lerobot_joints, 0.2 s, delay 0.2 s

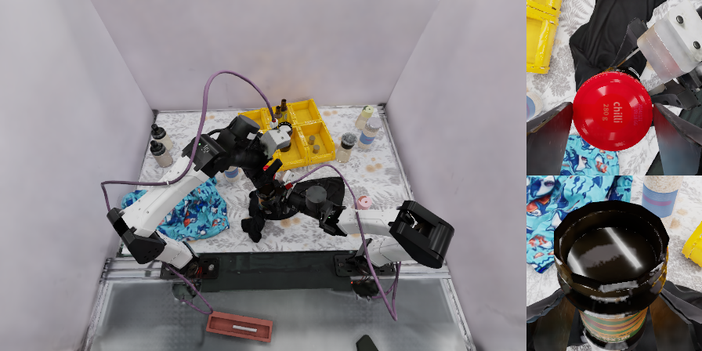R joints 54 76 23 46 -8 2, 210 22 146, 47 87 -13, 87 -48 -5, 57. L joints -48 84 98 -62 11 11, 218 27 298, 32 -61 -72, -89 -46 -1, 65. Camera -188 19 949, 51 2 -86, -1 -100 -3
{"right_j1.pos": 53.6, "right_j2.pos": 76.4, "right_j3.pos": 22.8, "right_j4.pos": 46.4, "right_j5.pos": -7.5, "right_j6.pos": 2.4, "right_grip.pos": 63, "left_j1.pos": -48.0, "left_j2.pos": 83.7, "left_j3.pos": 98.0, "left_j4.pos": -61.5, "left_j5.pos": 10.6, "left_j6.pos": 11.1, "left_grip.pos": 72}

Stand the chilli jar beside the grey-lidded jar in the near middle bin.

{"right_j1.pos": 53.8, "right_j2.pos": 75.3, "right_j3.pos": 23.0, "right_j4.pos": 51.3, "right_j5.pos": -7.3, "right_j6.pos": 2.1, "right_grip.pos": 18, "left_j1.pos": -48.2, "left_j2.pos": 83.9, "left_j3.pos": 98.1, "left_j4.pos": -62.0, "left_j5.pos": 9.6, "left_j6.pos": 11.0, "left_grip.pos": 27}
